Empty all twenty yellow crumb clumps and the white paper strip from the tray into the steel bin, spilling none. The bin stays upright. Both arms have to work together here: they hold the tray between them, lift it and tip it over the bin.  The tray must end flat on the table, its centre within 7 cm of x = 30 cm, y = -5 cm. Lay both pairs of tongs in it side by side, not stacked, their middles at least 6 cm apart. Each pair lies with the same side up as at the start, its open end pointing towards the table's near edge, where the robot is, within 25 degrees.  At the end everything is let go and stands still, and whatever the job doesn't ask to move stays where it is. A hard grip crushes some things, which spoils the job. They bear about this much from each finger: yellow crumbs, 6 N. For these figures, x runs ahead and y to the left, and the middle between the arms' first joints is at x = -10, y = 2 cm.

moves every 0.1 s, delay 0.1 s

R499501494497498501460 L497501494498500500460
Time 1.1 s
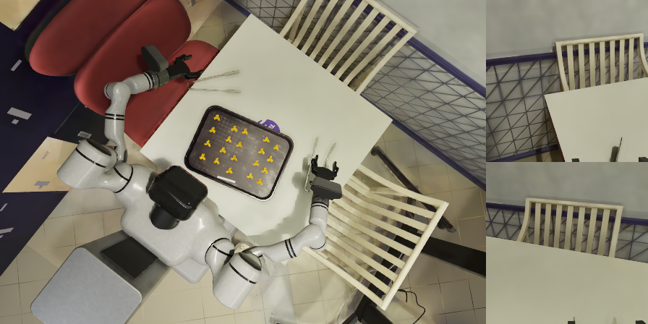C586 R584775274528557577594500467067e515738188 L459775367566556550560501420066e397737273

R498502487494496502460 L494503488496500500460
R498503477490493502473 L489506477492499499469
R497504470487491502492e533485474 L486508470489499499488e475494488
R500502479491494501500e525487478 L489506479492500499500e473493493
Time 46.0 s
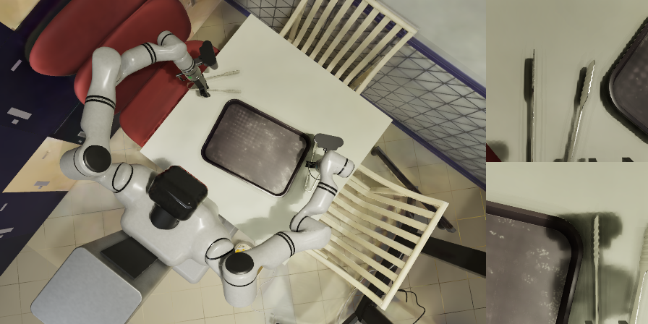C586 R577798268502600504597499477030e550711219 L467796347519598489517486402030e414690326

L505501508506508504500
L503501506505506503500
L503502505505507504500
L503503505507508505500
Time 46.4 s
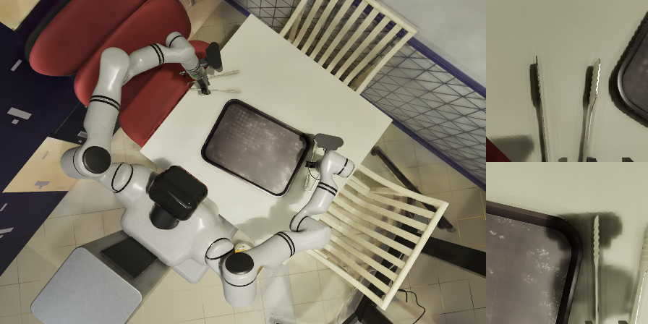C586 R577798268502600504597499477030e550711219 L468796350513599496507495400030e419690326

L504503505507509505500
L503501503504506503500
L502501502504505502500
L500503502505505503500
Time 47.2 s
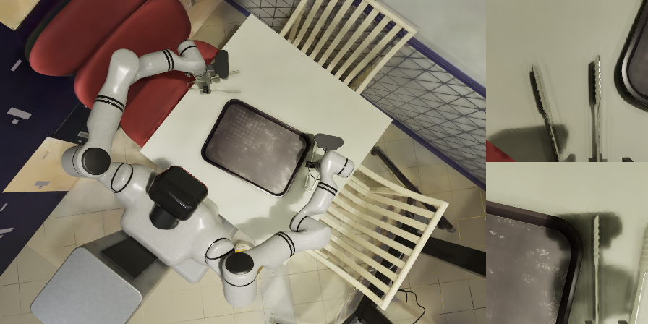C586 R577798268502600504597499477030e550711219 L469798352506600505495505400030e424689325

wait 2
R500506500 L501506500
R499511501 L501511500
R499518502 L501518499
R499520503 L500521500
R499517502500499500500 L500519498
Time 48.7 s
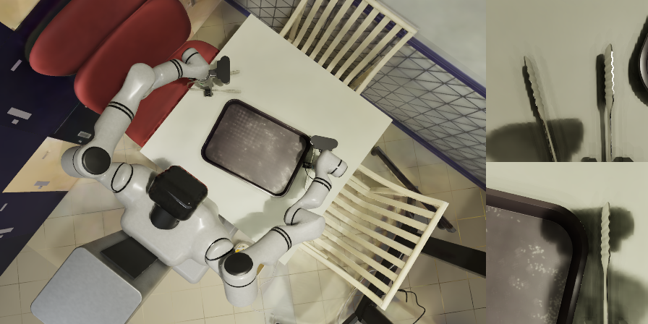C586 R578812269502600503597498477030e546712225 L470812353505600505495506400030e431700320

R499502502 L502504497
R500500502 L501501498
hold
hold
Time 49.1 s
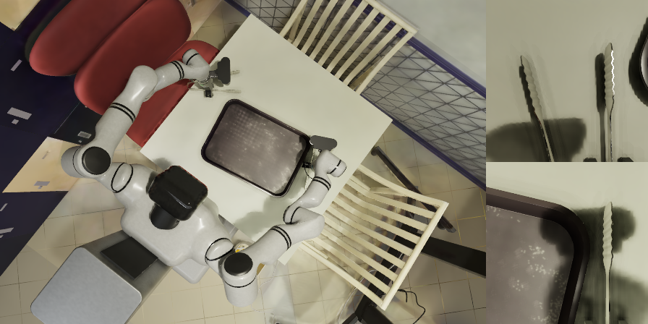C586 R577813269502600503597499477030e546712226 L470813352505600505495505400030e432701319

hold
hold
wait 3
R500500500500500500471 L501500500500500500470
R500500500500500500471 L500500500500500500470
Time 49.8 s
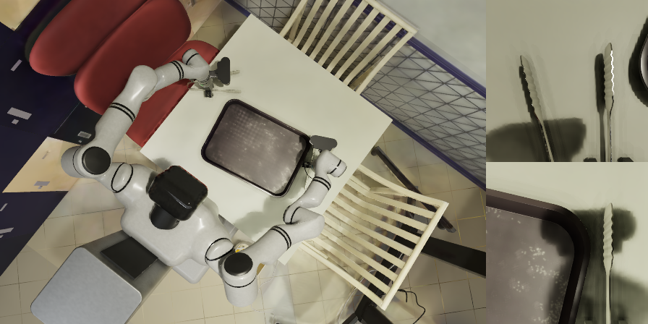C586 R577813269502600504597499477018e546712226 L470813353506600505495505400017e432701319

R500500500500500500483 L500500500500501500483
hold
hold
hold
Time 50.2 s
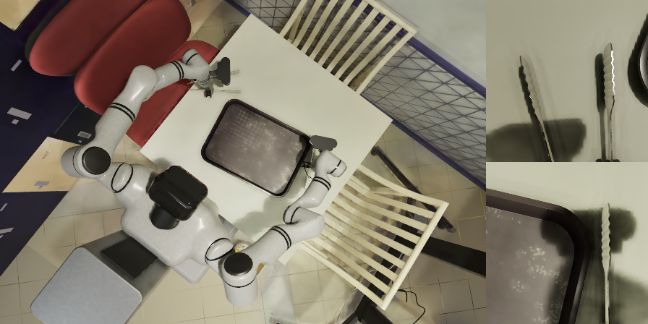C586 R577813269502600504597499477003e546712225 L470813353506600505494505400003e431700320

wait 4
R500495500 L500495500
R500490500 L500490500
R502485499 L498485502
R502483497 L498482503
R502485497500496500499 L499483503501503500498
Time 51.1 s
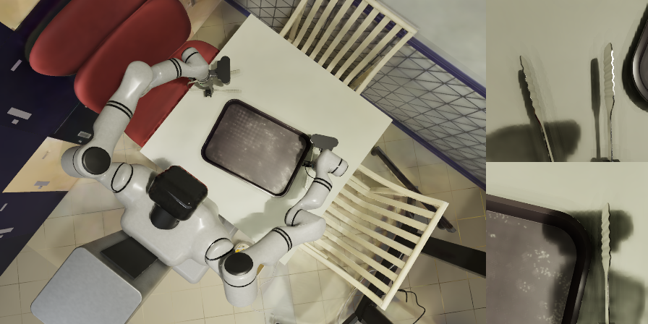C586 R577807270502600505597499477003e547712223 L470808352506600504494504400003e429697322

R502489497500493500499 L498486504501505501498
R501490497499488500499 L498489503501510501498
R501490499499482500499 L500490501500515500498
R501491500500481500499 L500491500500515500498
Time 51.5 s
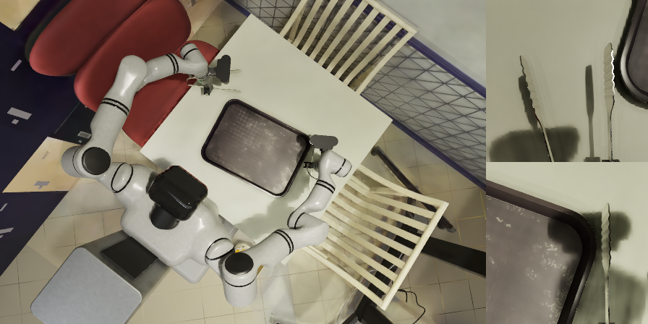C586 R577803269501600504600500496003e549711221 L470803352506600504479505402003e427693323

R500493501500481500499 L500493500500514500498
R499497499500481500499 L501496498500515500498
R499498500500482499499 L502498498500514500498
R498499500500482499499 L503499496500514500498
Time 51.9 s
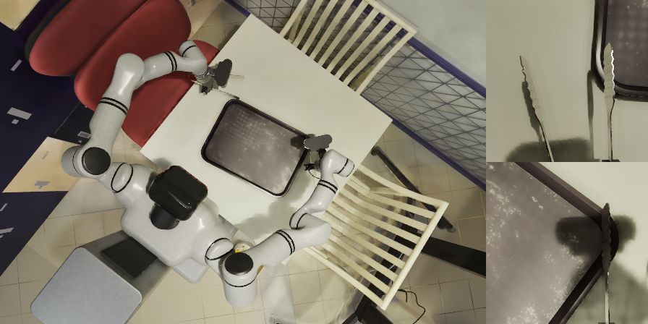C586 R576801270500600505597499525003e550710221 L470801352507600502458505409003e426692324

R497500499499481500499 L503500495500515500498
R497500499499481500499 L504500493500515500498
R497498502500482500499 L504500493499515501498
R495498503500482500499 L505499492499515501498e504506497
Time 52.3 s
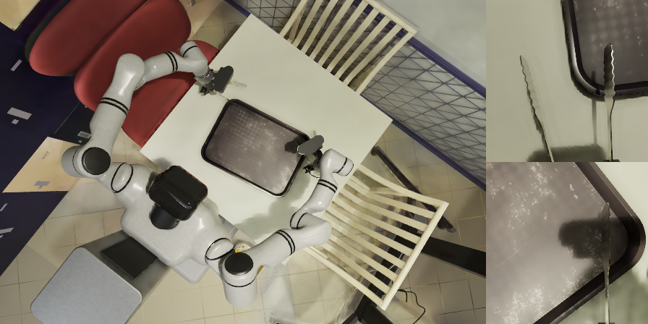C586 R575802270498600504586499552003e550710221 L472801350507600500438505421003e427693324

R494499502500481500499 L507499490500514500498e502505498
R493499502500481500499 L505501488500515501498
R492499502500481500499 L505501488499515501498
R491499502500481500499 L507500488500515501498
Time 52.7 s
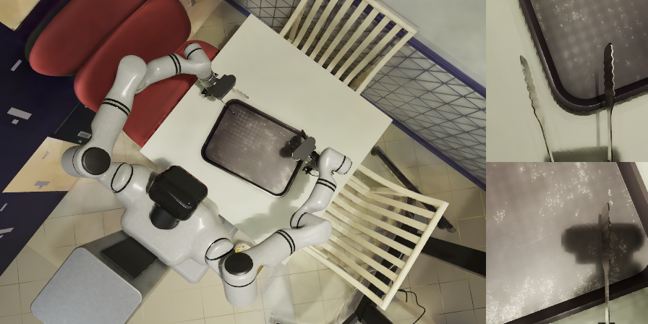C586 R572801271497600504567499574003e550709222 L475801346506600498423504437003e429694323

R490500503499481500499 L508500487500515500498
R489500503499481500499 L509500485500516500498
R488499504500481500499 L508500484500515501498
R487499504500481501499 L509499483500516501498
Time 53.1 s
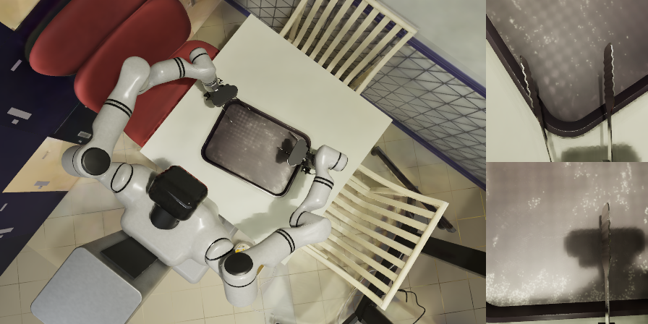C586 R568801272497600503543499590003e550709223 L478801340506600497411504455003e431694322

R487500503499481501499 L510499482500516501498
R487500504500481500499 L511500482500516501498
R485500504500481500499 L511500481500516501498
R485500503499481500499 L511500480500515501498
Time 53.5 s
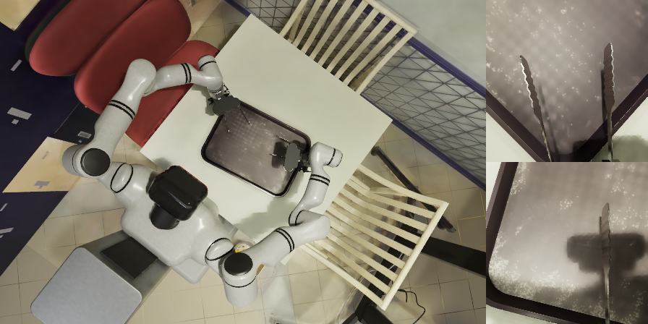C586 R563801274496600502516499599003e549710224 L483801333504600496403503477003e435694320

R485500503499481500499 L511500479500516501498
R484499506500481500499 L512499479500516501498
R484499504500481500499 L512499479500516501498
R485499504500480500499 L512500479500516501498
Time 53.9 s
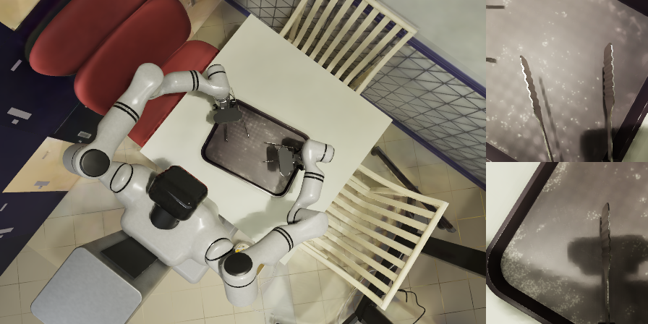C586 R557801275496600500488500599003e548710225 L488800324502600495400502500003e440694318

R485499504500480500499 L511500479500516501498
R485499505500481500499 L511500480501515501498
R485499505499481500499 L511500481501515501498
R486499504499481500499 L511499481500516501498
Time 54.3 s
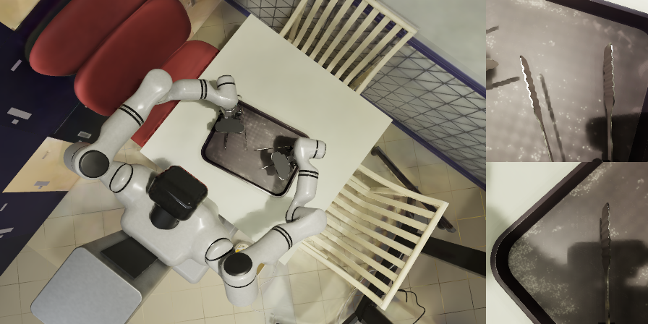C586 R552801277496600498459500591003e547710227 L493800316500600495402501522003e446695314

R486499504500480500499 L510499482500516501498
R488500503500480500499 L510500483500515500498e509505490
R489500503500481500499 L509500484500515500498e508505491
R490500503500481500499 L506501488500515500498
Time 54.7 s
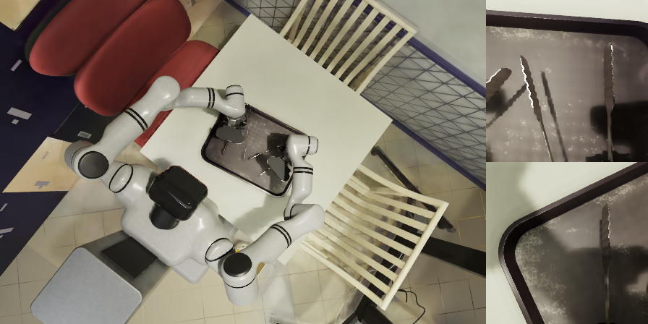C586 R547801278497600497435500576003e546710229 L497800309498600495410500544003e451695310

R491501503500481500499 L506502489500516500498
R493504503500481500499 L505504492501515500498
R495506502500481500499 L504506493501514500498
R497509501500487500499 L502509497500511500498
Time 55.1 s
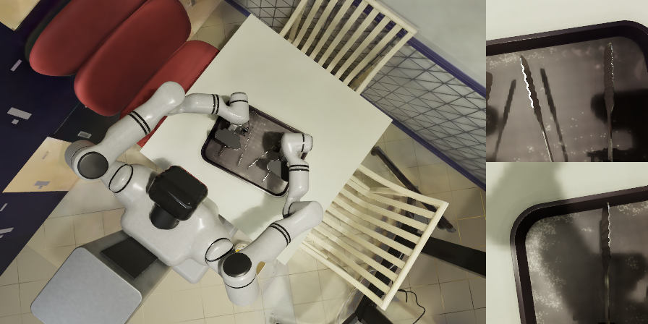C586 R544803279498600496415500552003e544710230 L499802305497600496424500564003e454697306

R498511501500492500499 L501512499500507500498
R499512501500496500499 L500513499
R499512501 L500513498
R500510500 L499511500
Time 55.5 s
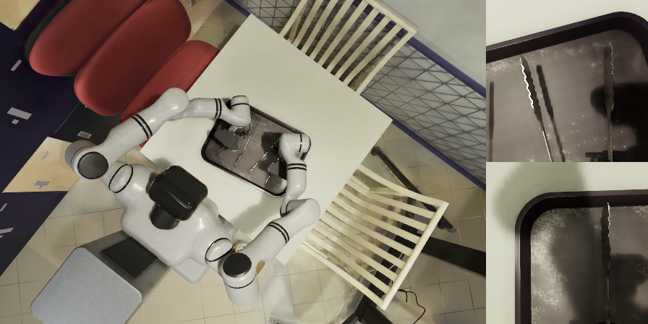C586 R544807279498600496412500548003e543711231 L500806305497600496426501568003e455700303

R499508500 L499509499
R500506500 L500507500
R500506500 L500506500
R500506500 L500506499
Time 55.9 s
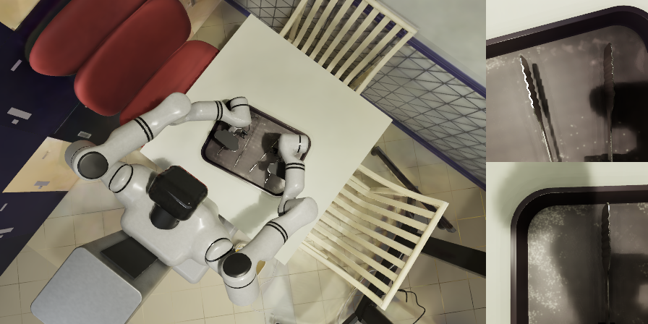C586 R544810279497600496412500548003e541712232 L499810306497600496426500568003e456702301

R500507500 L501507498
R500506500 L501506499
R500502500 L501503498
hold
